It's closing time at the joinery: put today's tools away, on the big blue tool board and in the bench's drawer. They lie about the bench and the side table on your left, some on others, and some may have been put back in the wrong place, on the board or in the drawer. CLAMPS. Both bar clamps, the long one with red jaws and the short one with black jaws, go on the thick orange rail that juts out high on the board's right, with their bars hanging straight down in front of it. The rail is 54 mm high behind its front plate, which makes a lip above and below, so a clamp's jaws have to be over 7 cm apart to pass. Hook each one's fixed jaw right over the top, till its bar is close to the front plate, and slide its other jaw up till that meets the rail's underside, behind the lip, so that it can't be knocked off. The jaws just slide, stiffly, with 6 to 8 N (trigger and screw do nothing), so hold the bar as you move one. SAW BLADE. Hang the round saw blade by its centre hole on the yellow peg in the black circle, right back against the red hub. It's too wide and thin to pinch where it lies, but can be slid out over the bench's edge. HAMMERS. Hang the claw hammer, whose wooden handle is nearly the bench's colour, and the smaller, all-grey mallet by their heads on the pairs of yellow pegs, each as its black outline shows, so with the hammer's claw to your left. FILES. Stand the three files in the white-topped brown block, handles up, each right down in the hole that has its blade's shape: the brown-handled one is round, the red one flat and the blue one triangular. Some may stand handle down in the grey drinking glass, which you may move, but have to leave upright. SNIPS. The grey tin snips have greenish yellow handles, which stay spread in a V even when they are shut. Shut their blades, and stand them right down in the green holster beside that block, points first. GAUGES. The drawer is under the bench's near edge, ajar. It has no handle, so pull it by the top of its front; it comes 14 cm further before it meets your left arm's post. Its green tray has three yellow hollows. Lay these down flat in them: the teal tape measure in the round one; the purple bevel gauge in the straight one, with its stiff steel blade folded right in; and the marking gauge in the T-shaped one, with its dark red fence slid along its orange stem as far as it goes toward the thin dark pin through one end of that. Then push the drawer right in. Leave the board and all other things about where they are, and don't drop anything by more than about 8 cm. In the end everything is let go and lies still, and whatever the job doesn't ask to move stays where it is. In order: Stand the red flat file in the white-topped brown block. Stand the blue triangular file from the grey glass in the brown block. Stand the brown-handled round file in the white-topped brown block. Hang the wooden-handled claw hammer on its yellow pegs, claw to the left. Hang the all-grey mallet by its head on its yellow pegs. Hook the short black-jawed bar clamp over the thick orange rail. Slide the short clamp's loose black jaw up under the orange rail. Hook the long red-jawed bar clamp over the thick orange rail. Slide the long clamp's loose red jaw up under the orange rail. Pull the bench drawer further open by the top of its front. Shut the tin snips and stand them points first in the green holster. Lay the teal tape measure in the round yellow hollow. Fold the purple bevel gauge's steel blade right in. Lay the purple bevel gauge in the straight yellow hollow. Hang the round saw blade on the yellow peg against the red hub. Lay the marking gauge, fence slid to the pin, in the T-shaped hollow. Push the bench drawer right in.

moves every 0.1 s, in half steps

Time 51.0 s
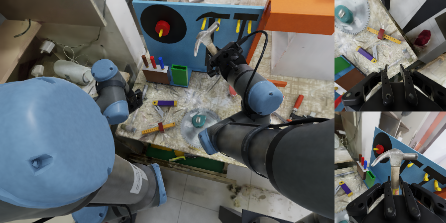C566 R524640372474536590584462540027 L435688338499600504416502446039

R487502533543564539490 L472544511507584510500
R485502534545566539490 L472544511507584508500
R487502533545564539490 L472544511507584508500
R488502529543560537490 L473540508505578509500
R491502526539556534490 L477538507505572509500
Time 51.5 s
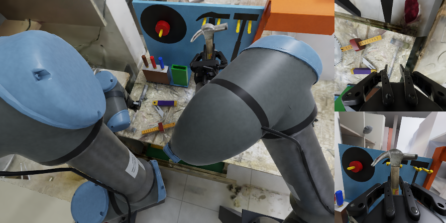C566 R521640380518500598598487482027 L428697341496599511401495509039

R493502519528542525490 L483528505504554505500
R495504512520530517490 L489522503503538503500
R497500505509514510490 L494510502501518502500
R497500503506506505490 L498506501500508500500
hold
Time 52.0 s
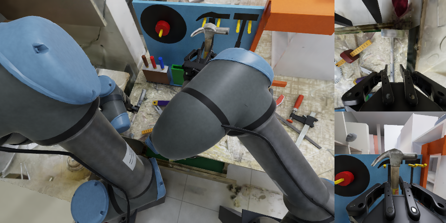C566 R520641382535492593593500464027 L426700341497599514405493531039

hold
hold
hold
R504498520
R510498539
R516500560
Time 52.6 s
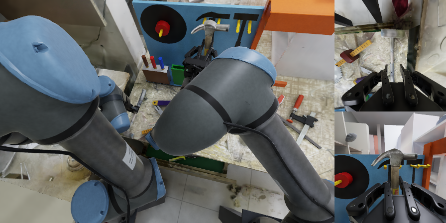C566 R521641386535491593594500465027 L426700341497599514405493531039

R518500568
R517500570
R516502568
R511510545
R507518525
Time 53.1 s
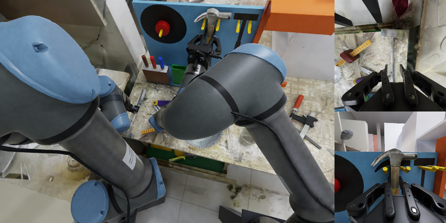C566 R525642400535491593594500465027 L426700341497599514405493531039

R502522506
R501522504
R502514499
R502506499
hold
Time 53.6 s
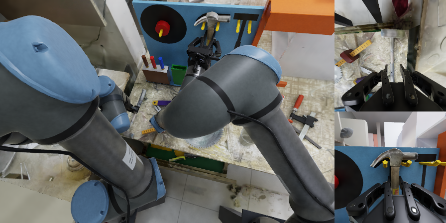C566 R525645400535491593594500465027 L426700341497599514405493531039

hold
R500500500502500499522
R500500500502500499522
R500500500500500500522
R500500500500500500515
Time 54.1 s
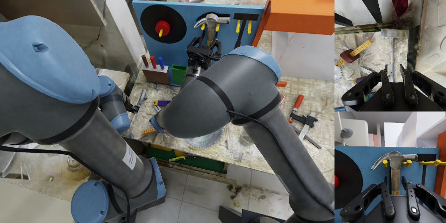C566 R525645400535491593594500465047 L426700341497599514405493531039

hold
hold
hold
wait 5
L494516487
L491532476
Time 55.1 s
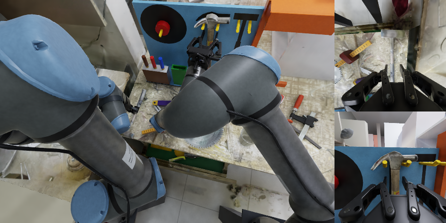C566 R525645400535491593594500465049 L426702340497599514405493531039

L485554463500498500500
L484564461
L487562471
L493552485
L499540496
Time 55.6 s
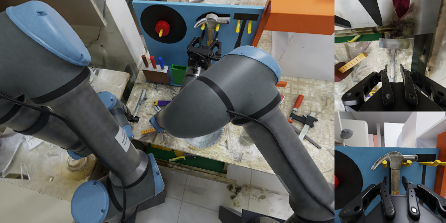C566 R525645400535491593594500465049 L423715334497599514405493531039

L499534498
L500518500
L501508502
hold
hold
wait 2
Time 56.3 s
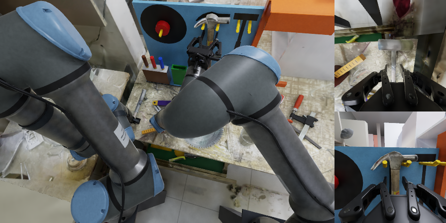C566 R525645400535491593594500465049 L423718334497599514405493531039

R491502478 L500498500500498500461
R482506455 L500498500500498500461
R494512416492504507500 L500500500500498500464
R511512397483506513500 L500500500500500500481
R551514405471512523500 L501476498500500500486
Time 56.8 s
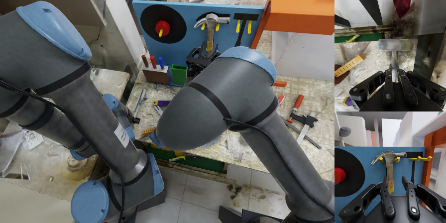C566 R525648386538499592592502462049 L423717334497599514405493530015

R500500500500500500500 L500500500500500500486
R500500500500500500500 L500500500500500500486
R482500503505496494500 L501512498
R510504476495502504500 L501494498
hold
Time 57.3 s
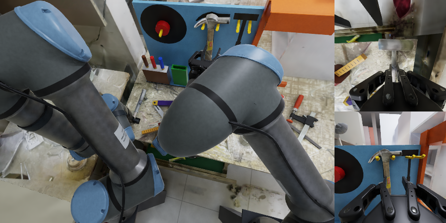C566 R526648383539502592592503461049 L423717334497599514405493530015

hold
hold
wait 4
R520508490494500502500 L503476497
R540518480489502505500 L507452496
R580536461479504513500 L524410497495484497490
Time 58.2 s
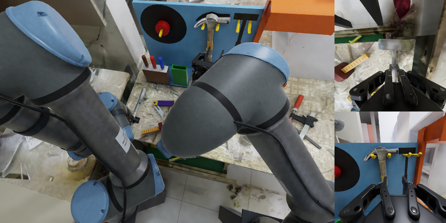C566 R531651381539507592592503460049 L425712333498599513404494529015

R604548450474504518500 L539390499490468495490
R623556438471504521500 L557394510484444488490
R623558438471504521500 L563422516479428485490
R625558437468506520500 L569440521474418483490
R627558437468506520500 L571440520475418485490
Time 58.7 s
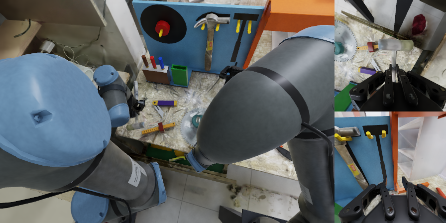C566 R558664367539535585589507456049 L438692335505600497402505480015

R625558435466506521500 L573440522476420482490
R624560432465506521500 L576440523478418482490
R620558428463506522500 L579440526479418479490
R620558426463506522500 L582440530482418476490
R619558423459508523500 L588440534488420472490
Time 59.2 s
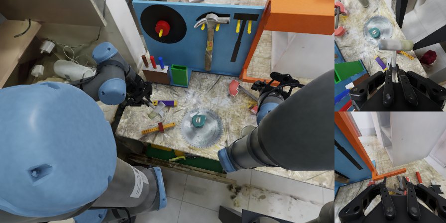C566 R586678351535564568586507449049 L456679341527596490437510423015

R618558419454508522500 L592440535491420469490
R611556412453508523500 L598440540497420468490
R609556411451508523500 L599440543502420464490
R606554408449508524494 L602444547508422464490
R605554406445508525494 L602444547512424463490
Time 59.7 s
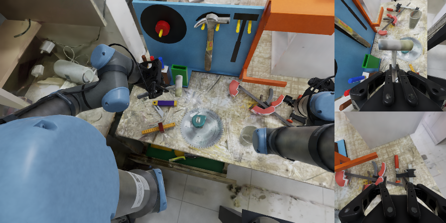C566 R612692330524591534581501442046 L479665350551585516499519402015

R594546415451508523493 L599448545515430466490
R582542425456508520500 L595450545517434466490
R557528447471504513500 L592456543517438468490
R540522461478502509500 L592456543519438467490
R520510484491502505500 L597456546521434466490
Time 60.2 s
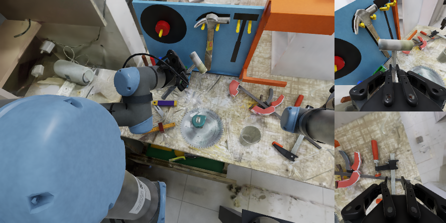C566 R627700316513599507579494439042 L500654361552565556554526420015

R509504495 L602454549525430465490
L612450552526428463490
L616450551528430460490
L623452549529436456490
L629458547530440455490
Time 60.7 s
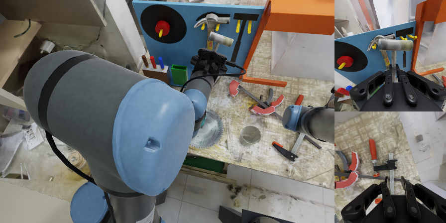C566 R627700316512599506579494439042 L527643372527536589593514466015

L624478530528468460490
L617496515525494465490
L584510502518514478490
L563510500514516485490
L527508498507510494490
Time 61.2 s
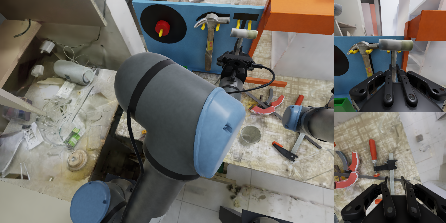C566 R627700316512599506579494439042 L548642375530515594595499470015

L511504501
hold
hold
hold
L503498518
L507496536502498499490
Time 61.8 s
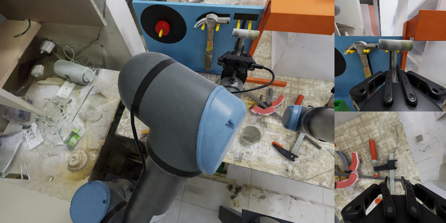C566 R627700316512599506579494439042 L549642377531515594595498469015

L513496557
L513496565502496499490
L514496567
L513498563502496499490
L509508545
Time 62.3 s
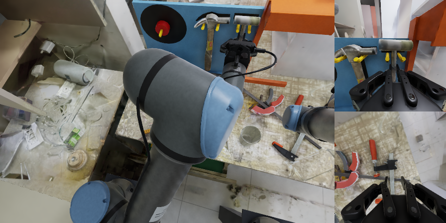C566 R627700316512599506579494439042 L552641390529513595596498471014

L506516527
L501522510
L501520504
L500514500
L500506500
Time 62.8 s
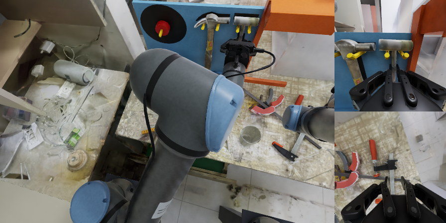C566 R627700316512599506579494439042 L552644393528513595596498472014

hold
hold
L500500500500500500519
L500500500500500500519
L500500500500500500519
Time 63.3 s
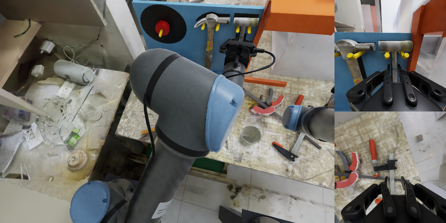C566 R627700316512599506579494439042 L552644393528513595596498472029

L500500500500500500508
hold
hold
hold
R501518502507498496500
R501536504515496493500
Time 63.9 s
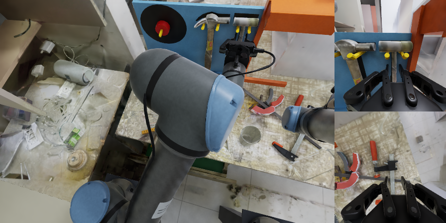C566 R627701316513599509579495439042 L552644393528513595596498472033

R501560502520494492500
R501570502522492491500
R499564498515494493500
R499552496507498496500
R499538496
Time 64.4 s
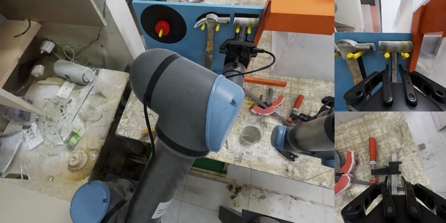C566 R627714317518596522581498442042 L552644393528513595596498472033

R499536496
R501522496
R501510498
hold
hold
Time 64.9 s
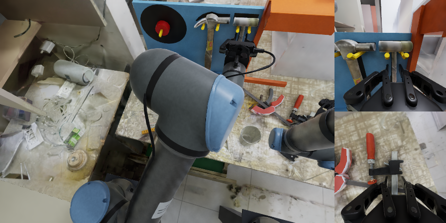C566 R627717317518596522581498441042 L552644393528513595596498472033

R502500499500500500460 L493498477
R502500499500500500460 L486494452
R500500500500500500460 L475470411494506502500
R499502498498500501475 L472448387489510505500
R501476498498500501481 L478412384474522510485
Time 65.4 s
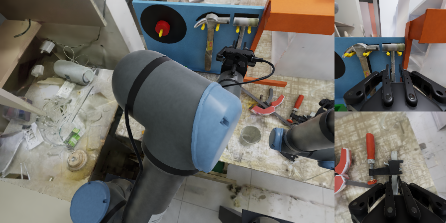C566 R627717317518596521581498441020 L548639377532519593595499468032

R503452495500500500481 L485392396465530515485
R504410499494506508481 L486372406460536514477
R502392499486512515490 L488374405463536515490
R500386515473524527490 L493370408469536516485
R496402520464530534490 L500368410474536516494
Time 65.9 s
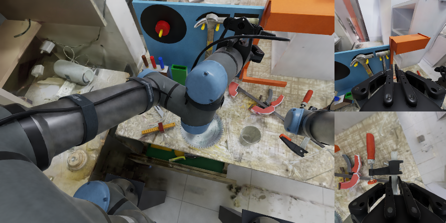C566 R628698317508599508575499434020 L546612354551549571582497443005

R490410530457538544490 L509364420483536513493
R486408529454542547490 L517362424491538511500
R471402536456546555490 L521374437498536507500
R457400536459548558490 L521386444500532506500
R436396538469550564490 L516420462501522504500
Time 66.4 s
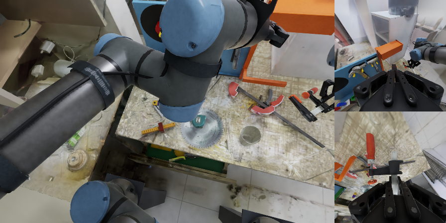C566 R621676324463591479548499413020 L550584339563557552564499423000

R426396539476552566490 L512442471501516504500
R412396539487554567490 L506474486501508502500
R403398540490556566490 L502486493
R393398540495558566490
R391394541497558566490
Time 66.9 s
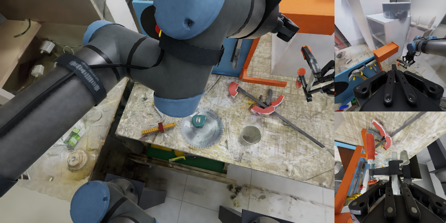C566 R599653334417556498505504400020 L551579337565558549560500420000

R400404536499554559490
R411412531499548552490
R436436523501534537490
R453452518500524527490
R478478509500510513490
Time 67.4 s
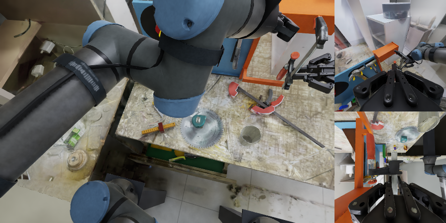C566 R583637339407526525474500403020 L551579337565558549560500420000

R490490503500504506490
hold
hold
hold
hold
R504498522 L517504514
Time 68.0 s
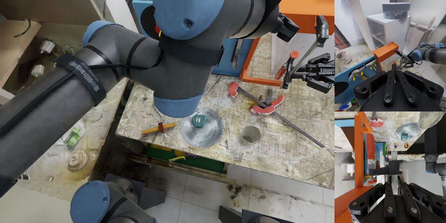C566 R583637340406525526474499404020 L551579337565558549560500420000

R510500541 L533508528500498500500
R515500562500498500490 L569518555500494500500
R517502570499496498490 L588524572500492500500
R519502576 L608530587500492500500
R519504576499496498490 L608532589500494500500
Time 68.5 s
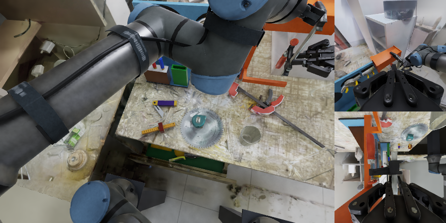C566 R587637354406525524475500403020 L568583351563558552563500423000

R516504568 L608532589500494500500
R515506562 L605532585500492500500
R509512537 L588530572499492498500
R504518520 L574530559
R499512502 L544530537
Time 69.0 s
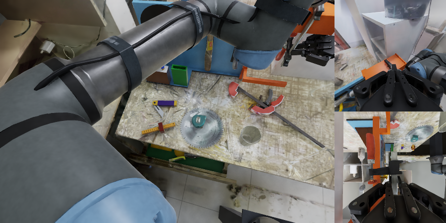C566 R589639364406526523476500403020 L589590367561557555567500425000

R498506501 L530532522
L511530509
L509528508
L503518503
L502516501
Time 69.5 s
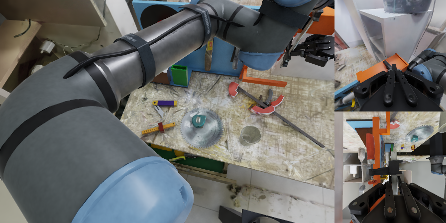C566 R589640364406526523476500403020 L592595369561557555567500425000

L500508500
L501506502
L501506502
L501506502
L501506502
L500506500
L500504500
L500504500
L500506500
L500506500
L500504500
L500504500
L500506500
R501500502500498500514 L500504500
R500498500500498500513 L500504500
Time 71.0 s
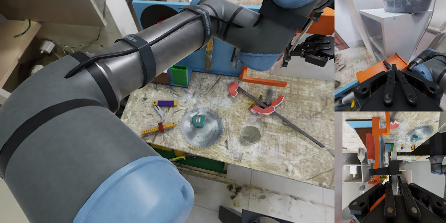C566 R589639364406526523477500403022 L592595369561557555567500426000

R514498498502500499513 L500506500
R527502492500500500506
R539522490
R537540491
R524586495498500501511
